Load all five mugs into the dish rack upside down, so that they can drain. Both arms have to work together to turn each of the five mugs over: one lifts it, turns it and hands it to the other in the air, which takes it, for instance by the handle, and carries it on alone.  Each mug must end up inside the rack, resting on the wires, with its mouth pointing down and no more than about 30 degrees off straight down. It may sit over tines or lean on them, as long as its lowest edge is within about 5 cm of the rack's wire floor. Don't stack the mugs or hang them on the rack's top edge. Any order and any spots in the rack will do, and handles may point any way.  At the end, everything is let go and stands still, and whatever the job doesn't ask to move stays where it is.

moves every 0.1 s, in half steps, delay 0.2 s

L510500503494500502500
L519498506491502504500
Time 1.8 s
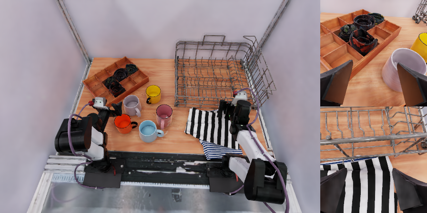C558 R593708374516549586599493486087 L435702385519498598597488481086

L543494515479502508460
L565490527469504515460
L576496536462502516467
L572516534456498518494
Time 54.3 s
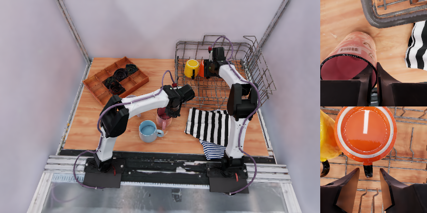C558 R574709438500575566600496505039 L515710365508593536596502473006

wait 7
R499488498 L499486498
R499474496 L499470498
R500436487 L500432500
R500396483502500503500 L502392503
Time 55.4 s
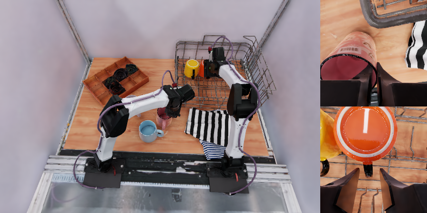C558 R574709437500576566600496505039 L515710364507593535596503472006

R498356477504500512500 L511356512507498492495
R493334468504498519500 L513336515510498487495
R487356460502498526500 L503350510510496483495
R486398451496498528500 L492372506507496480495
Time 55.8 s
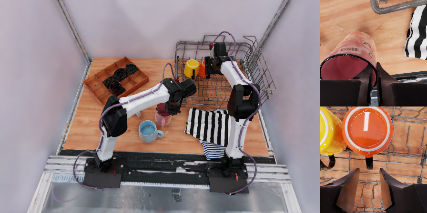C558 R573695436497575566600498506039 L515695364508594534596502472006

R487438445490500530500 L485390503505494476495
R488470457489500523500 L491414504505494479495
R475472449491500529500 L496398508511494462495
R465460439495498534500 L498386511517492445495
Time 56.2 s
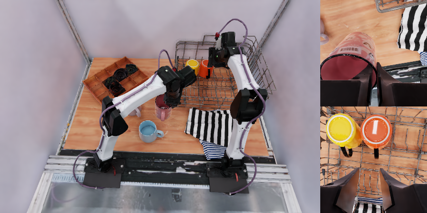C558 R571683430488575565599509508039 L513683364510594532596499473006

R453452423497498540500 L495386514518490434495
R449448418498498541500 L497384520523488426495
R459460438499500533500 L516400525523490433495
R455466446499498533500 L529410529524490432495
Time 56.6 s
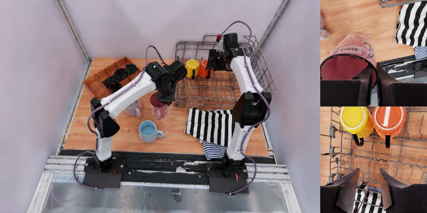C558 R566679420476575562597524508039 L506675363522592532596484478006

R450470445499498536500 L537416533522490429495
R457480455498498531500 L538424531521492435495
R452468451499498533500 L532408533523490431495
R448456449502496536500 L533392535529490424495
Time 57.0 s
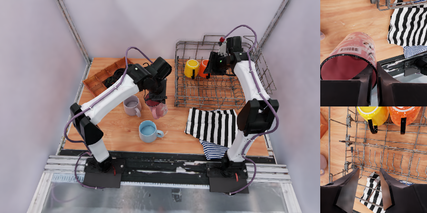C558 R561676410466573559593537507039 L502674363536587534593469483006

R454466457503496530500 L537396533528492430495
R448464449502496533500 L531390532528492427495
R441462447502496536500 L533384535529492421495
R447470455501496532500 L537392533529494429495
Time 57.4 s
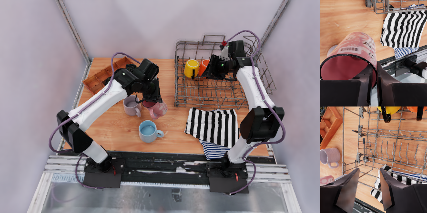C558 R556672402458569559587548507039 L500671364548579538587453487006

R443464450501494534500 L531386532530494426495
R442462448502494536500 L533376531533494421495
R450472455500494530500 L534378529533496426495
R448468449499494533500 L529372529533494423495
